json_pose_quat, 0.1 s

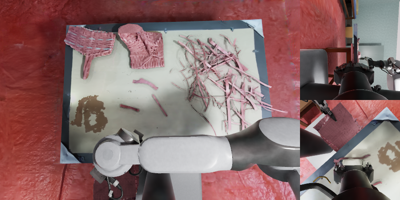R 200 121 11, -7 6 -100, 65 76 0, 68. L 1 192 -24, 99 1 -12, 12 0 99, 4. Camera 300 1 698, 12 4 -99, 0 -100 -5
{"right": {"position": [0.200, 0.121, 0.011], "rotation": [0.042, -0.345, -0.937, -0.017], "gripper": 0.068}, "left": {"position": [0.001, 0.192, -0.024], "rotation": [0.466, 0.530, 0.530, 0.470], "gripper": 0.004}}

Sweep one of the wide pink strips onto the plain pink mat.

{"right": {"position": [0.177, 0.139, 0.011], "rotation": [0.040, -0.300, -0.953, -0.011]}, "left": {"position": [0.000, 0.192, -0.024], "rotation": [0.466, 0.529, 0.530, 0.471], "gripper": 0.000}}
